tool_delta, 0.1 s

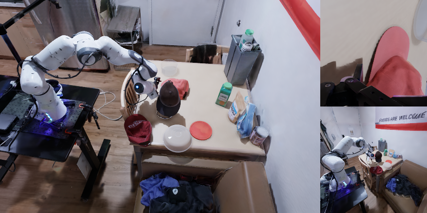R 2 1172 1174, 37 64 67, 23 -76 60, 88. Camera 1253, 1 77 64, 100 -1 0

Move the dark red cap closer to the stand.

R510479454510508491501
